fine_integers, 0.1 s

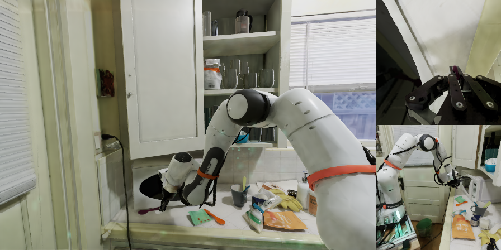R 702 135 71, 50 11 -86, -71 62 -34, 8. Camera -74 448 563, 85 -52 -9, -53 -85 -2
70157,13503,7124,-11717,23368,-1812,769

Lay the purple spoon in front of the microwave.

73355,17560,6024,-11100,22215,-378,0
